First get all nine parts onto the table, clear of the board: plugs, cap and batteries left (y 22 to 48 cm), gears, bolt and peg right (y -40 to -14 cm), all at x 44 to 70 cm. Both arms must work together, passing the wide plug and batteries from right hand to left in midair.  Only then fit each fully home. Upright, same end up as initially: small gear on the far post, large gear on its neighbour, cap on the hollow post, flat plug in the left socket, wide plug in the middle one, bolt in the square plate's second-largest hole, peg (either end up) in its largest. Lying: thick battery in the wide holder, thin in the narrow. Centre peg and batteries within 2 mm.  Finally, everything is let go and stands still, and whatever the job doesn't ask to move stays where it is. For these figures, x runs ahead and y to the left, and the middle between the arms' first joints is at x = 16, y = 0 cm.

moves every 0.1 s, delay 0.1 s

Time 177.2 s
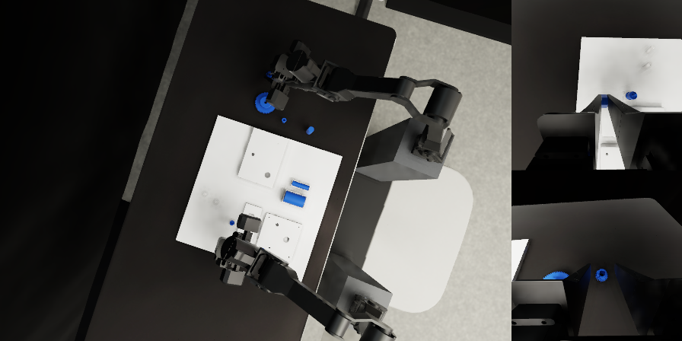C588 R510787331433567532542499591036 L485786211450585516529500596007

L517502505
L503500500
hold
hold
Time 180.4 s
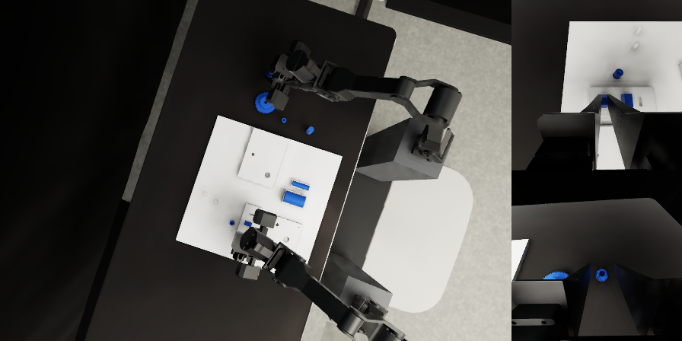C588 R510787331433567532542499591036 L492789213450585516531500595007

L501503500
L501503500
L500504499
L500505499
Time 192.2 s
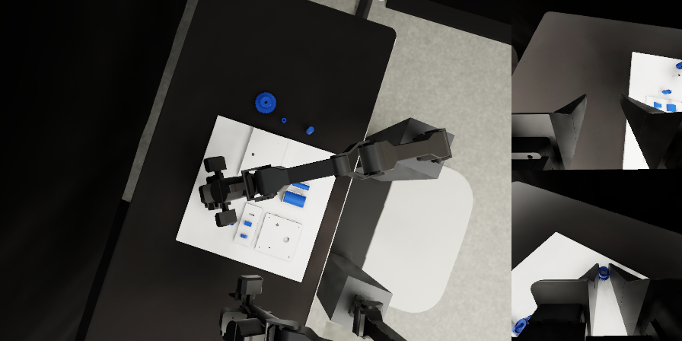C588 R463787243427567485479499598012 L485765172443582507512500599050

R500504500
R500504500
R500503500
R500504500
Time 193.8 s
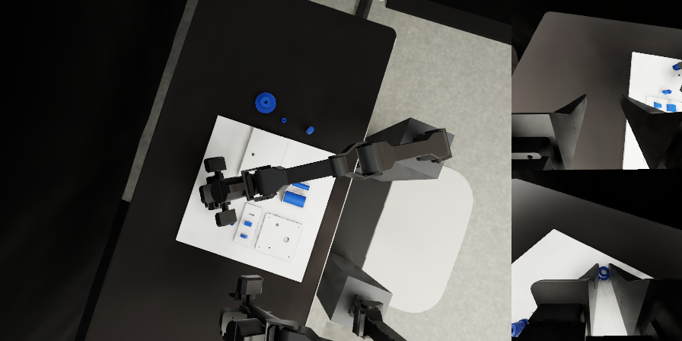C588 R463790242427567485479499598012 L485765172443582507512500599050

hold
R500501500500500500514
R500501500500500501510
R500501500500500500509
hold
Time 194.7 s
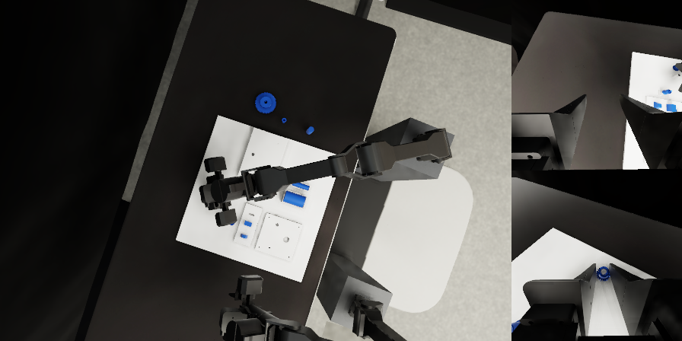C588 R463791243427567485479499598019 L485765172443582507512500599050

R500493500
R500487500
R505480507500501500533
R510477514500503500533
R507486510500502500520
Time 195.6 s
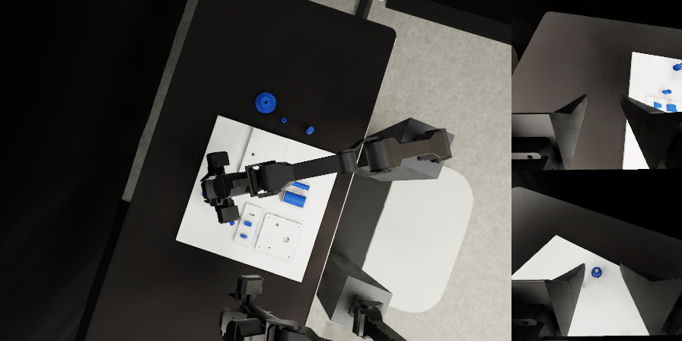C588 R465782245427567486481499598053 L485765172443582507512500599050

hold
R501501506500501499500
R505501521500504499500
R512502541500507498500
R519503559500510497500
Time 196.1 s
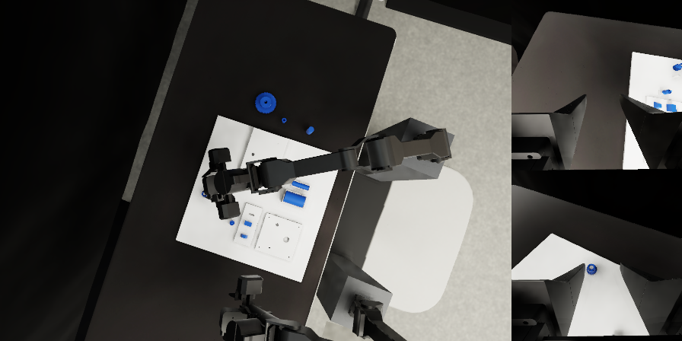C588 R467782251427568489484499599053 L485765172443582507512500599050

R527504571500512496500
R536505577500514496500
R545507577500515496500
R551508572500515496500
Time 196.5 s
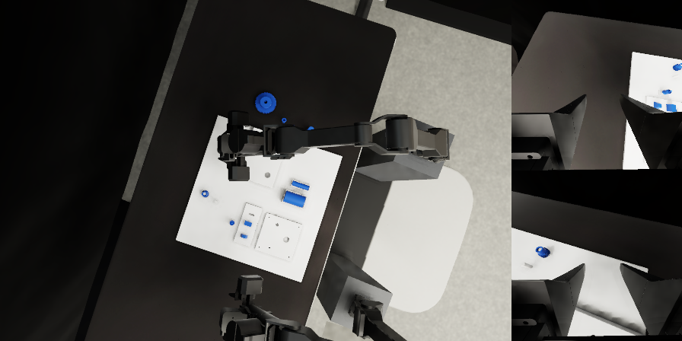C588 R478784279430571502502499600053 L485765172443582507512500599050

R555509565499514496500
R554509554499513497500
R549509543499511497500
R538507530500508498500
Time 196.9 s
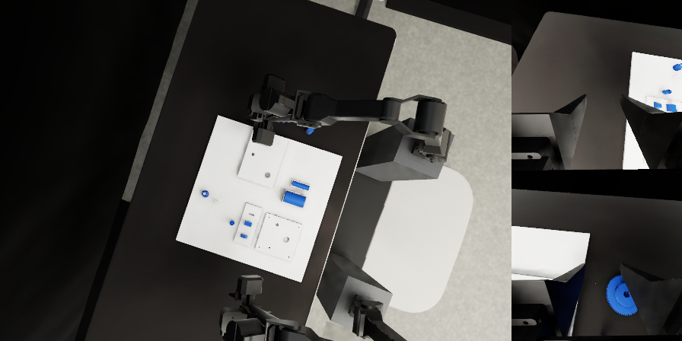C588 R499786305435575515521499598053 L485765172443582507512500599050

R524504518500505498500
R510502506
hold
hold
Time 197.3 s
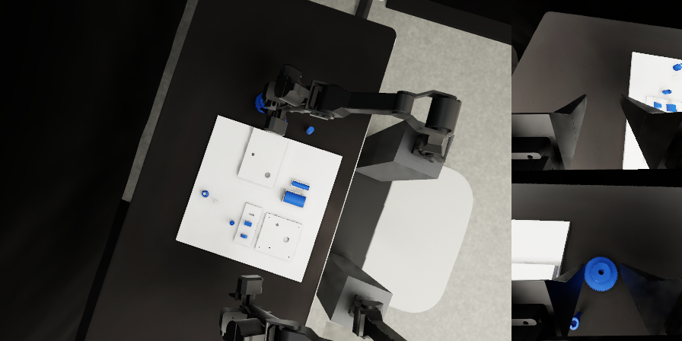C588 R507787311438576518527499596053 L485765172443582507512500599050

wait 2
R499506499
R499512500
R499510500
R500506501
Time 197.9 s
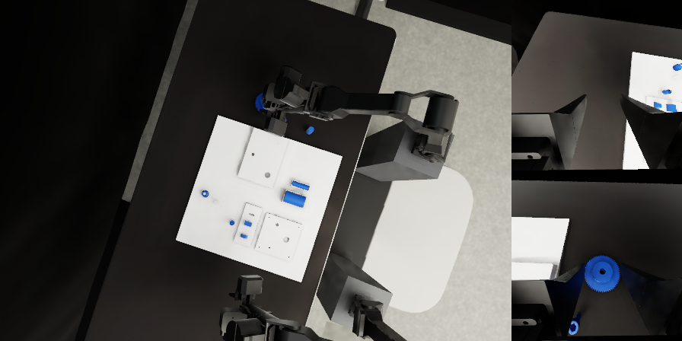C588 R507790311437576518527499596053 L485765172443582507512500599050

R500505501
R500504500
hold
R500501500500500501469
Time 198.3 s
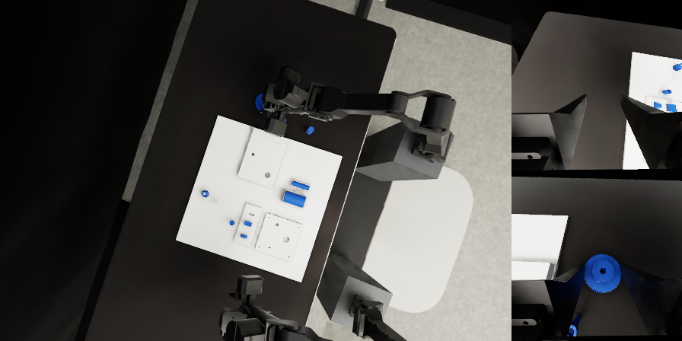C588 R507792311437576518527499596053 L485765172443582507512500599050

R500500500500500501469
R500500500500500500483
R499500501500500500493
R499500500500500500493
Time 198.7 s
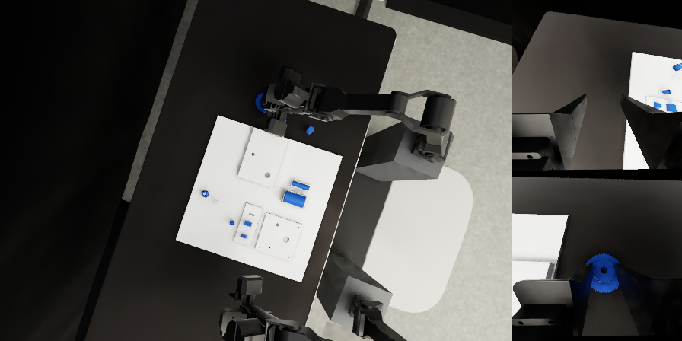C588 R507792311437576518527499596029 L485765172443582507512500599050

R500500499500500500493
R500498500
R500497500
R500495500
R500494500
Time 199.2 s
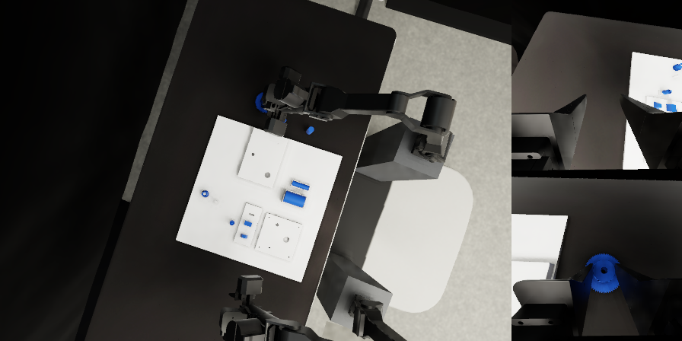C588 R507791311437576518527499596029 L485765172443582507512500599050

R495481488500498500490
R490469478500496500490
R492476483500496501490
R497492495500499500504
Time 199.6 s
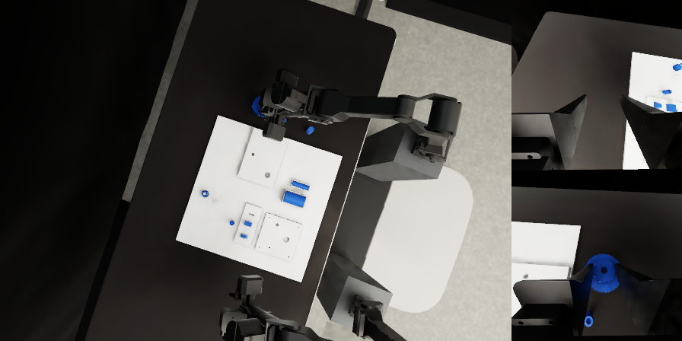C588 R505783305436576515523499597029 L485765172443582507512500599050

R501501502
hold
R500500500500500500490
hold
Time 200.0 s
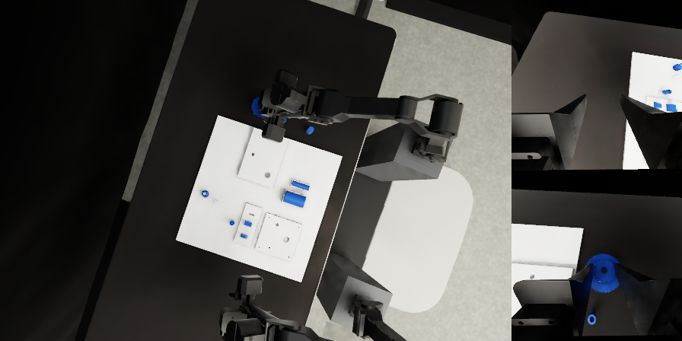C588 R504782305437576515523499597029 L485765172443582507512500599050

R496500497500499500504
R486499487500496500500
R473497473500493500490
R462496458500489500490
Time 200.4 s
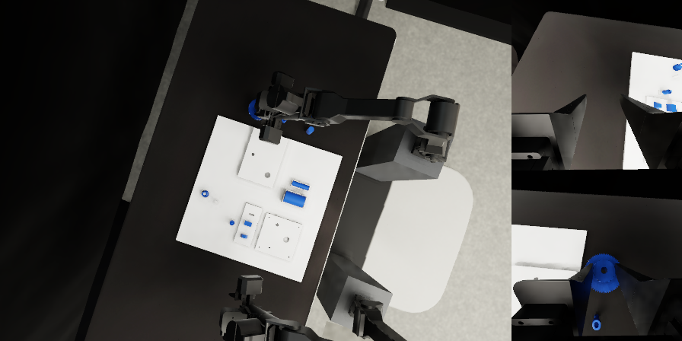C588 R501782302436576513520499598029 L485765172443582507512500599050

R456496446500487500504
R455496433500485500500
R457499424500484500490
R463500419500484500490
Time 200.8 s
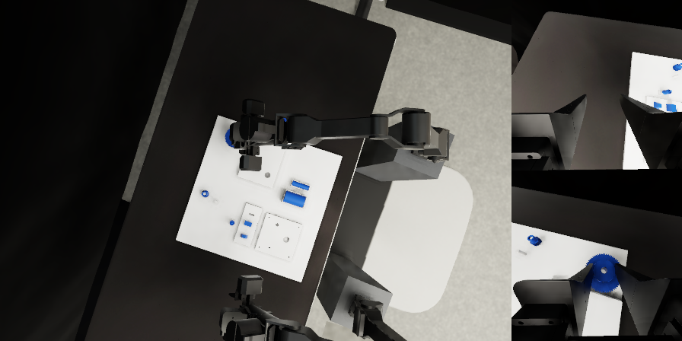C588 R484781279435576501501499600029 L485765172443582507512500599050

R470501420500485500504
R478503423500486500500
R486504433500488500490
R492503449500491500490
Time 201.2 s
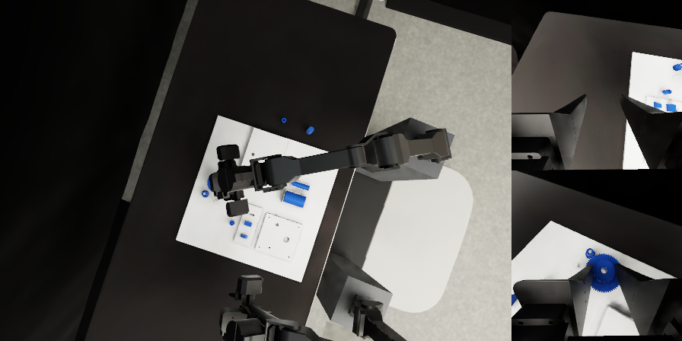C588 R473782247436576488481499598029 L485765172443582507512500599050

R496501469500495500504
R499500488
hold
R500501501500500500490
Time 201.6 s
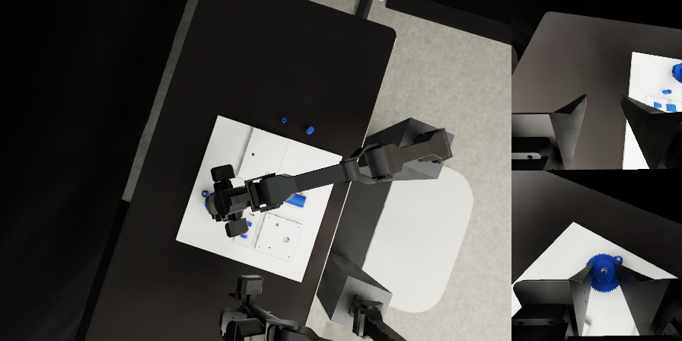C588 R472783236437576484474499597029 L485765172443582507512500599050

hold
R500500500500500500504
hold
hold
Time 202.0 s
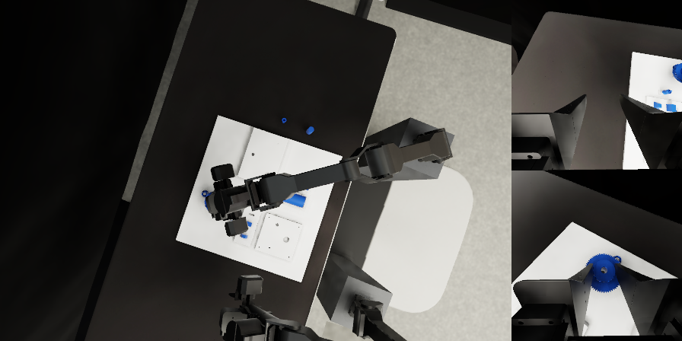C588 R472783237437576484475499597029 L485765172443582507512500599050

R500502500500500500490
R500504500
R501505500500500500504
R500503500
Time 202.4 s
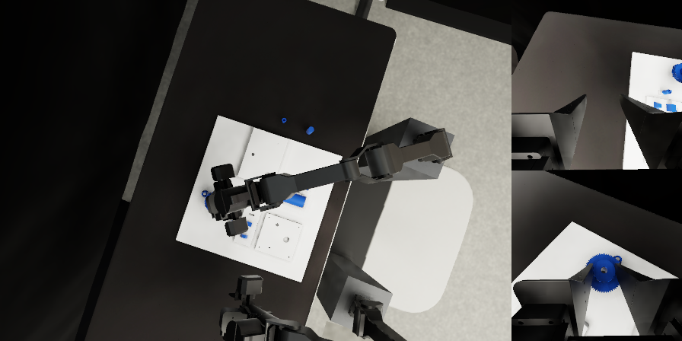C588 R472784237437576484475499597029 L485765172443582507512500599050

R500503500500500500490
R500502500
R500503500500500500504
R501504500
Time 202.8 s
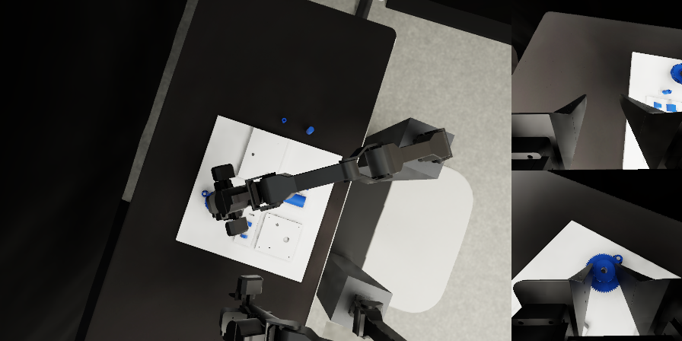C588 R472785237437576484475499597029 L485765172443582507512500599050

R500503500
R500503500500500500490
R500503500
R500503500500500500504
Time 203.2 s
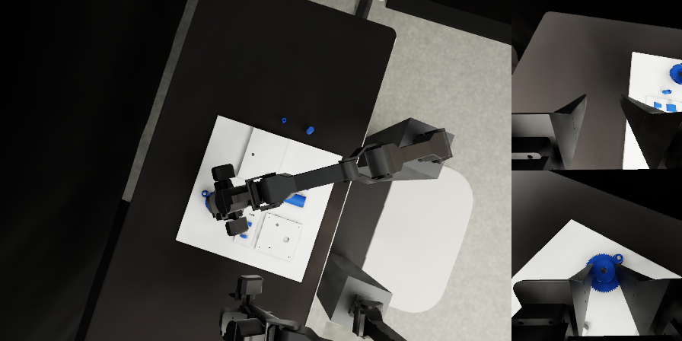C588 R472786237436575484475500597029 L485765172443582507512500599050

R500503500
R500504500
R500504500500500499490
R501505500
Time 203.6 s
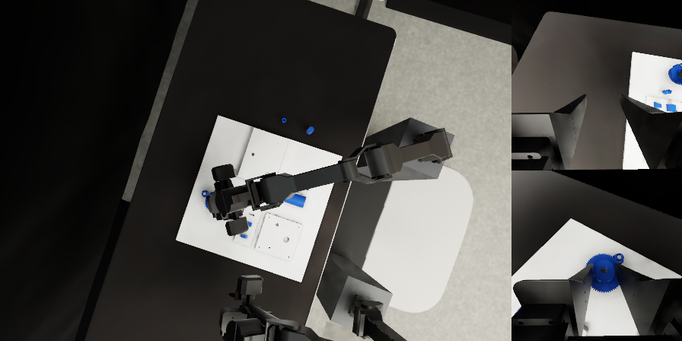C588 R472786237436575484475499597029 L485765172443582507512500599050

R501505500500500500504
R500504501
R500504500
R500503500501500500490
